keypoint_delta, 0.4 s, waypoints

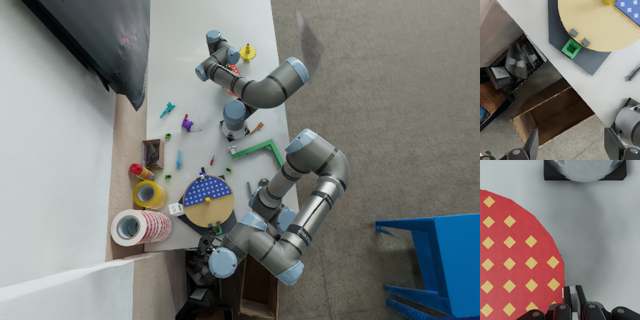R -100 1328 821, 8 97 -24, -90 -3 -43, 9. L -47 1038 -83, 0 100 1, 58 -1 82, 66. Camera 1429, 0 96 26, 100 0 0

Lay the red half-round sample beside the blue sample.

R401447510496501511518500507 L500500500502500503497500496
